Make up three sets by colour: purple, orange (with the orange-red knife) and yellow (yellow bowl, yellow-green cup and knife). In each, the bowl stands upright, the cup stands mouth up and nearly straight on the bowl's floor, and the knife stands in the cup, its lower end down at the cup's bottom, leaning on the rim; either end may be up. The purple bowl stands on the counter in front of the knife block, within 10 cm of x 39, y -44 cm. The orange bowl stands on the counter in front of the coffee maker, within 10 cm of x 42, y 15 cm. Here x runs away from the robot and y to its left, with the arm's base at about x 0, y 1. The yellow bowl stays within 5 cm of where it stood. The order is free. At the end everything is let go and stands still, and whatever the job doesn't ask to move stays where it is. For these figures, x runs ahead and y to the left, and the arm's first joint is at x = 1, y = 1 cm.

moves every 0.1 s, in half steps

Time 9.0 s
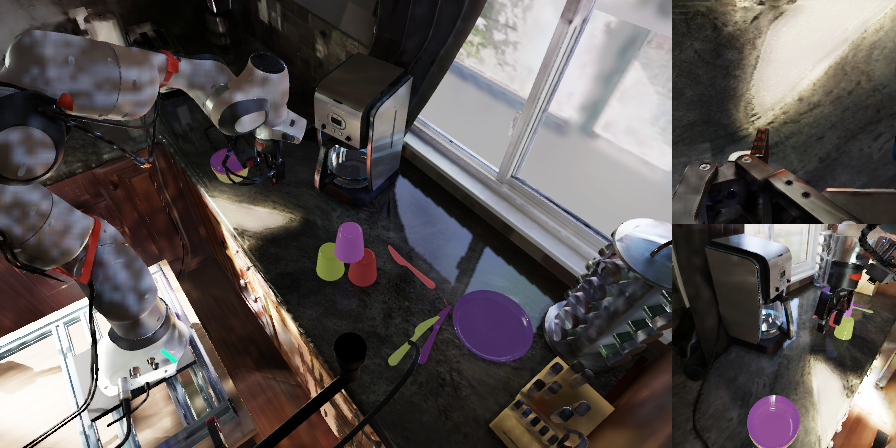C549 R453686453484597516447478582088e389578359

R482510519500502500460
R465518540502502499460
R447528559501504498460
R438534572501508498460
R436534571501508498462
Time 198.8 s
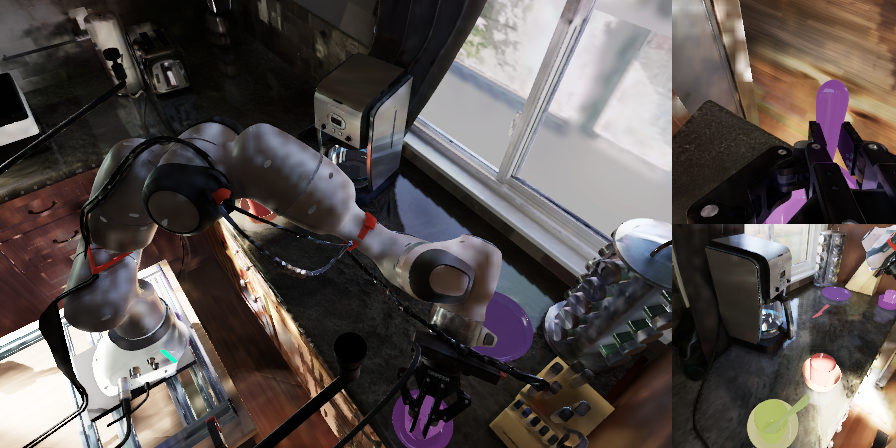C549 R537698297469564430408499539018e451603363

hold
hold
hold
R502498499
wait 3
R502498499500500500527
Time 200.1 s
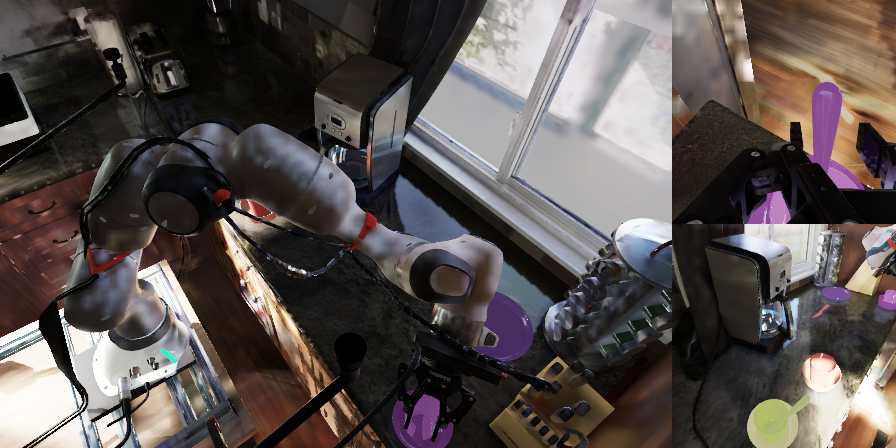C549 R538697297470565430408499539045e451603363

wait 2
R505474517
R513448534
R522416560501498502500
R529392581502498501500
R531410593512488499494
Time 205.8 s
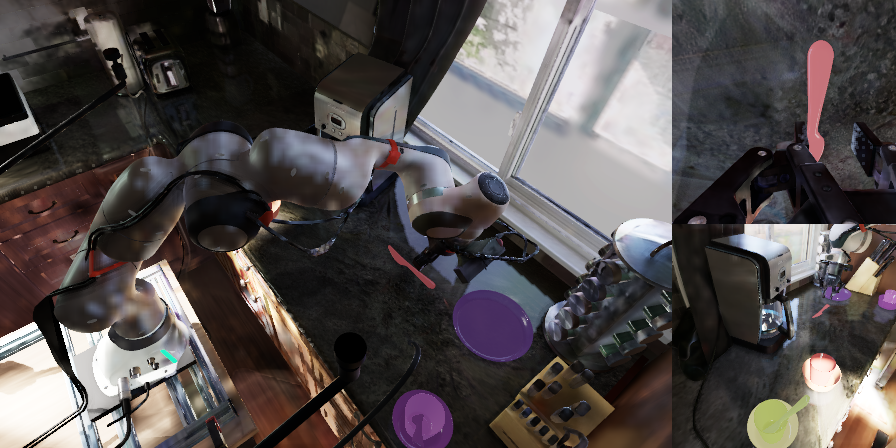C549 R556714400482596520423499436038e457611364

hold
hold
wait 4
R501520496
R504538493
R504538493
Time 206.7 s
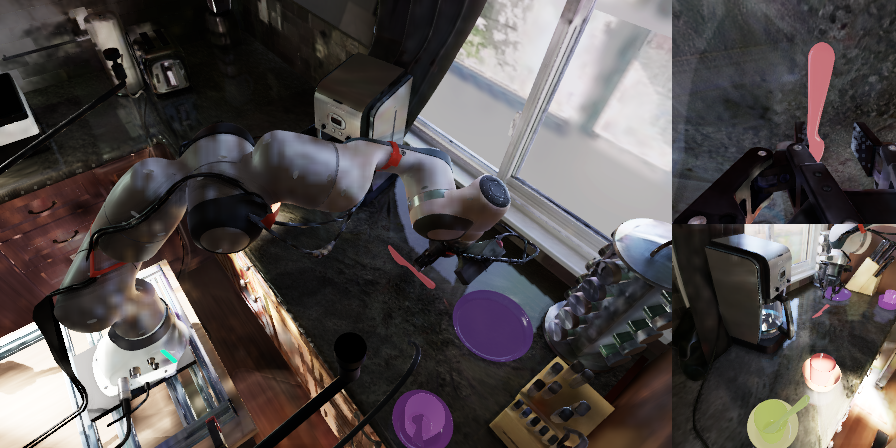C549 R556716400481596521423499436038e458612364

R508546492
R513544493
R515538494
R515534494
R515530494
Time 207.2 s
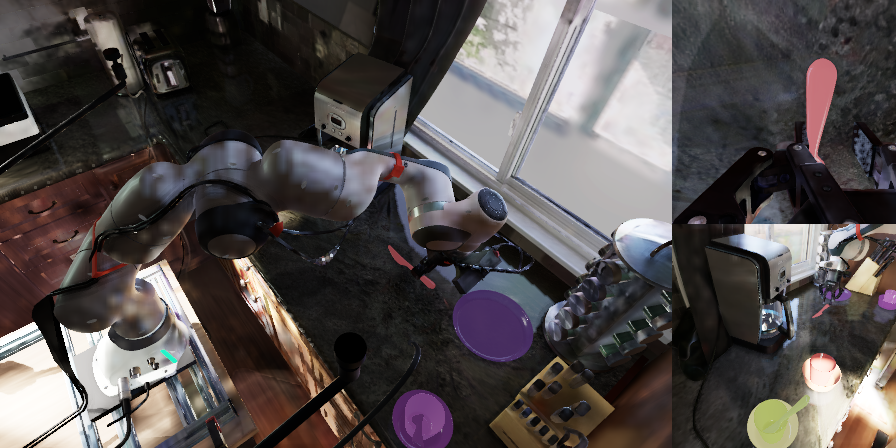C549 R556723399480596521423498436038e460615364

R515526494
R513524495
R514524496
R514520496
R514518496
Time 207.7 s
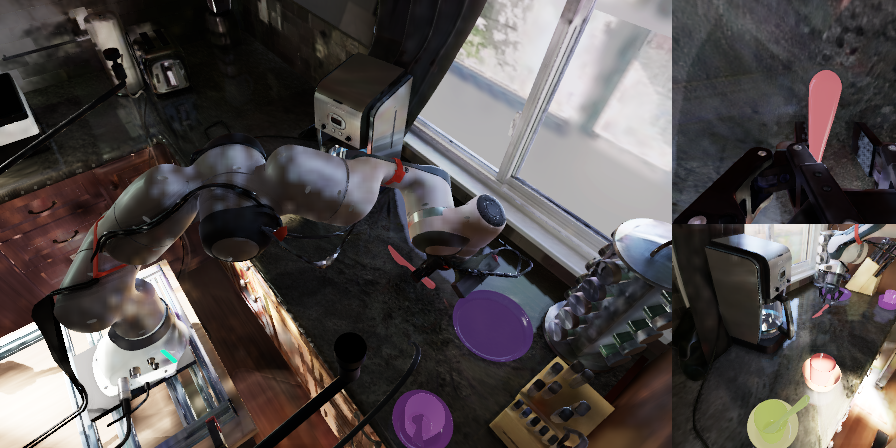C549 R556726399480596521423498436038e461616364

R513518495
R511514495497500495500
R511512495497500495500
R511508495497500495500
R511508495497500495500
R511506495497500495500
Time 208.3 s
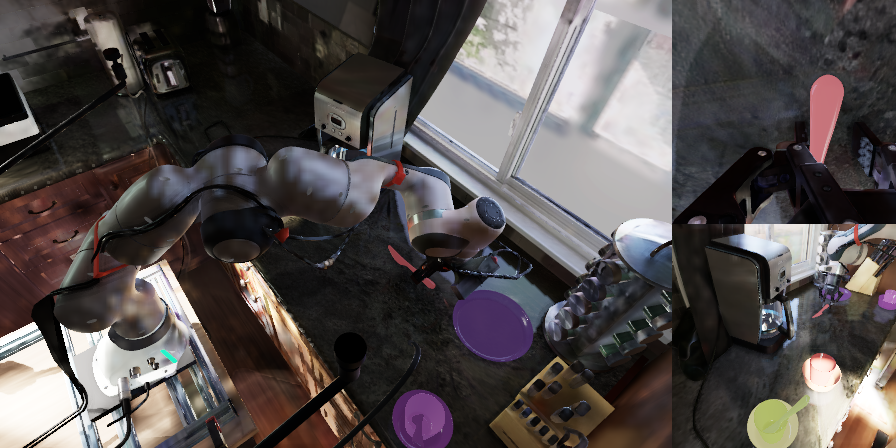C549 R556727399480596521423498436038e461617364

R511506495497500495500
R509506496
R505506497
R501504498
hold
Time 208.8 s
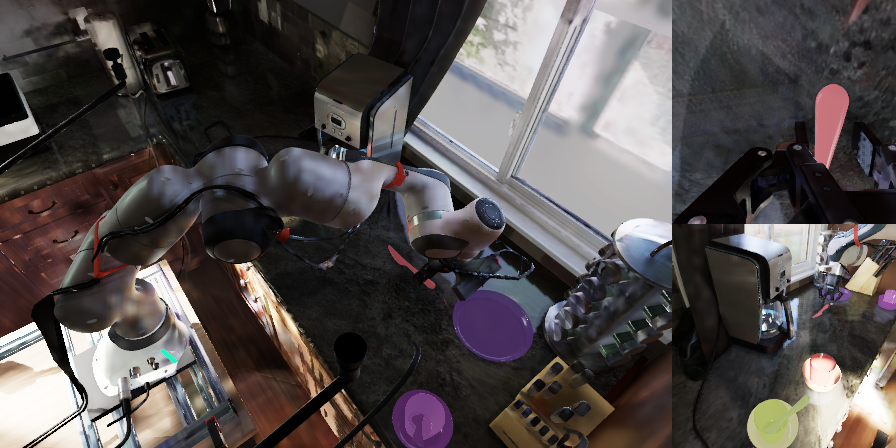C549 R558728398482596521423500436038e461617364

hold
hold
hold
hold
R498500499500502500462
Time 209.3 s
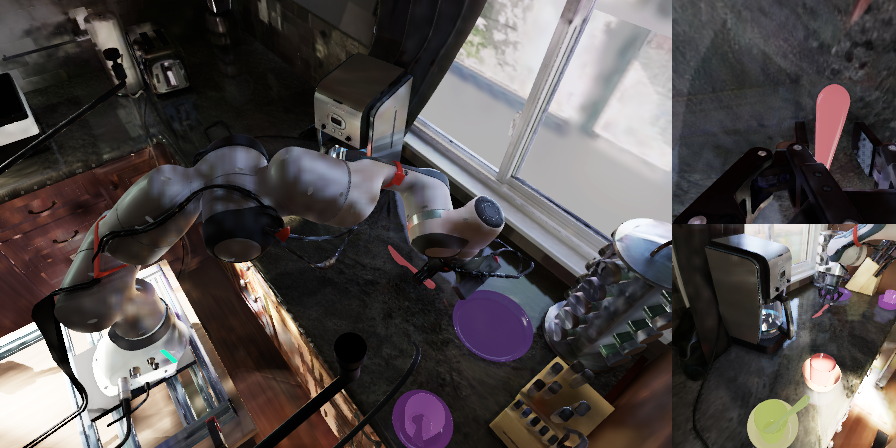C549 R558728399482596520423499436037e461617364

R498500499500502500462
R498500499500502500465
R493502498501500502475
R493502498501500502482
R493502498501500502482
R493502498501500502482
R493502498
R493502498
R493502498
R493502498
R493488498
R493472498
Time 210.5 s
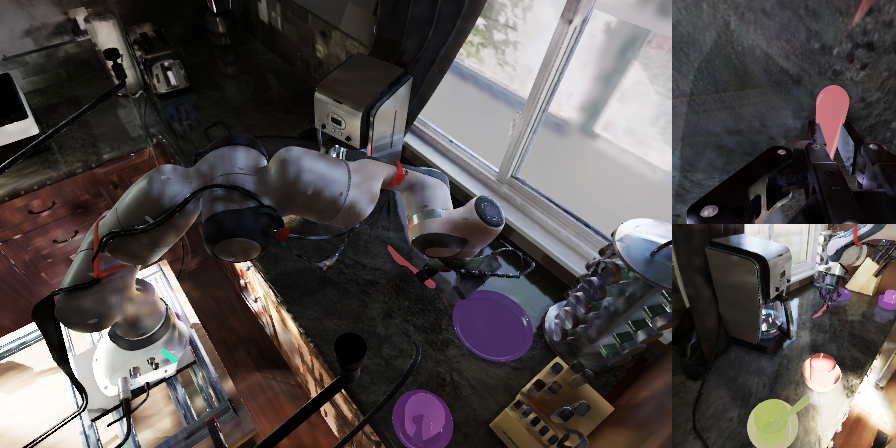C549 R558728398482596520423499436018e461617364

R493448498
R496422501
R501426504
R503440505
R504462507
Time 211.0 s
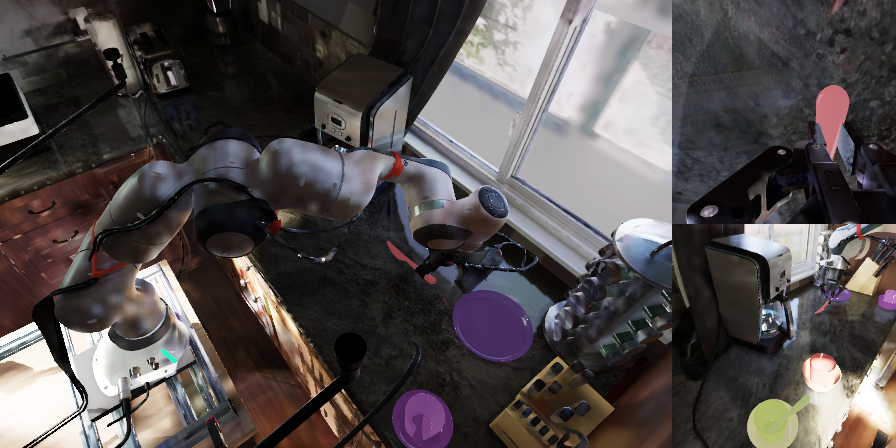C549 R557721397482596519424499435018e459614364

R504478507
R504484507
R504484507
R504486507
R502488506
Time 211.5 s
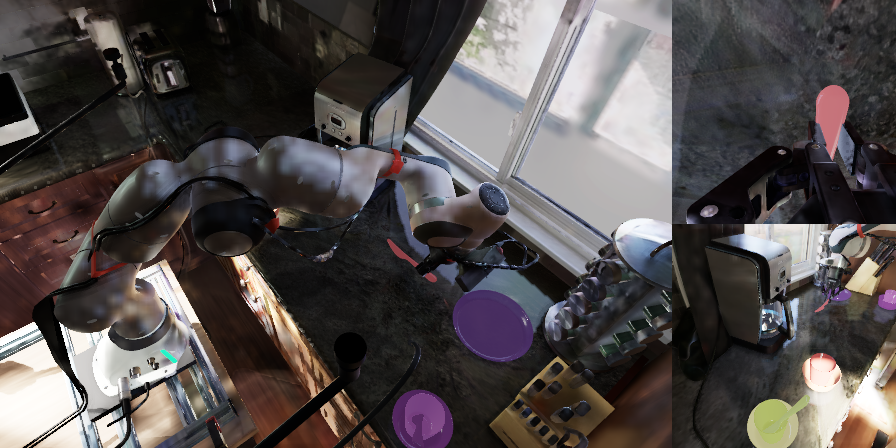C549 R557719398482596520424499435018e459613364

R502492506
R501496504
hold
hold
hold
R479488514495498495490
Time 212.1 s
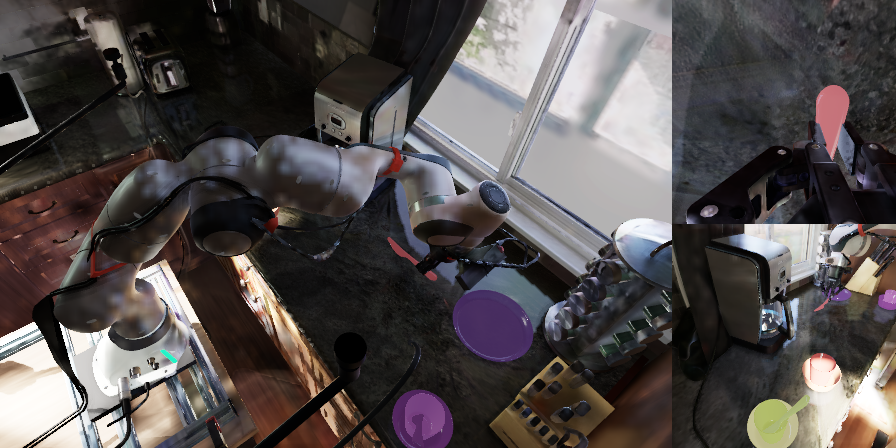C549 R557718398482596520423499436018e458612364

R457472526487496489490
R449468528484494486490
R435458529478492481490
R427456527474490478490
R420454525473490476490
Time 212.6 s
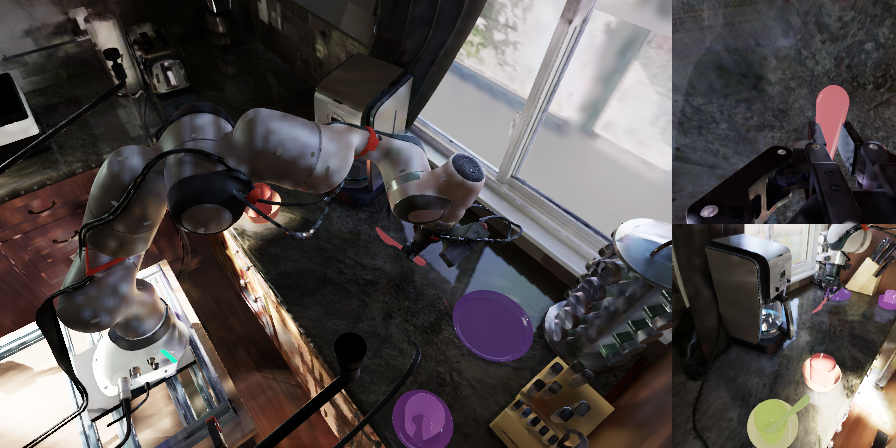C549 R548712406488598513426499433018e449603367

R436464515476492479490
R435464513478492479490
R435462511477490477490
R430460516477490475490
R443466513480492478490
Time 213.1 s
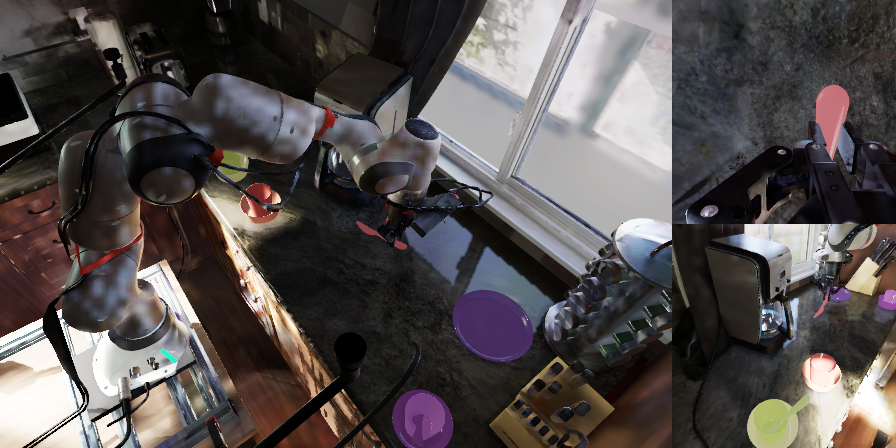C549 R536705411497600500429498430018e436592370

R441462518482492478490
R439460520481490476490
R434456525481490474490
R447464520484492477490
R444460523486490477490
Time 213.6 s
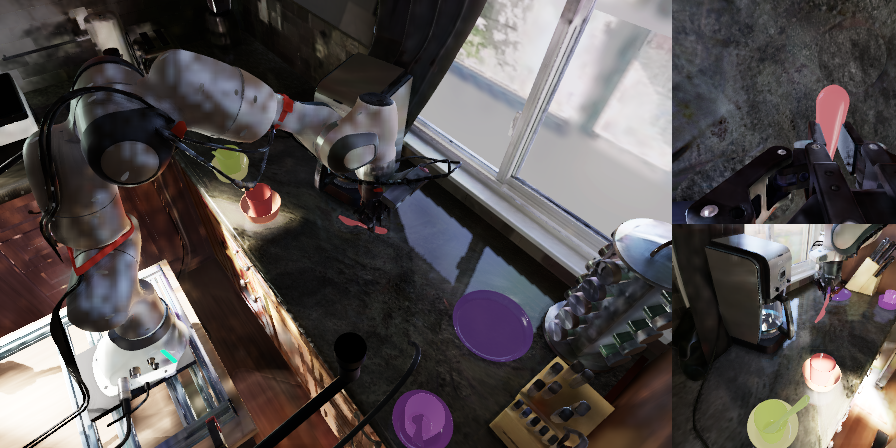C549 R524698417506599489432497427018e423585372

R444458523485490475490
R437456527485490473490
R450462523488492478490
R447460526488490478490
R445458527488490476490
